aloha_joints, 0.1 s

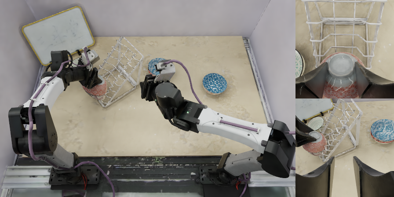R joints 58 78 57 6 35 25, 291 11 262, 90 37 -23, 31 -91 -26, 33. L joints 4 90 61 -18 42 36, 398 234 146, 55 -64 -54, -76 -65 0, 49. Camera -165 15 963, 48 -1 -87, 0 -100 1
[0.070, 1.565, 1.068, -0.308, 0.738, 0.629, 0.56, 1.020, 1.357, 0.995, 0.096, 0.619, 0.430, 0.39]

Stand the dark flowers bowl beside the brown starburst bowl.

[0.030, 1.611, 1.146, -0.418, 0.662, 0.645, 0.08, 1.020, 1.357, 0.995, 0.096, 0.619, 0.430, 0.39]
